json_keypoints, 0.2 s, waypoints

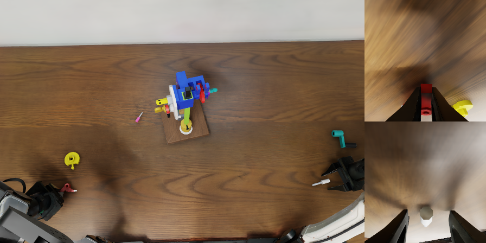R 200 -441 14, -12 48 -87, -97 -24 1, 42. L 184 429 16, 37 -11 -92, 71 67 21, 10. Camera 50 42 932, 38 -1 -93, -3 -100 0
{"right": {"points": [214.6, -498.3, 118.8, 230.1, -433.8, 14.1, 169.9, -448.5, 14.5]}, "left": {"points": [139.7, 442.8, 127.0, 195.1, 439.4, 19.6, 173.6, 419.2, 13.4]}}

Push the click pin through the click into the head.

{"right": {"points": [215.7, -498.4, 118.6, 230.9, -433.1, 14.3, 170.9, -447.9, 14.6]}, "left": {"points": [139.5, 443.4, 126.5, 191.6, 435.7, 18.2, 177.3, 422.3, 14.1]}}
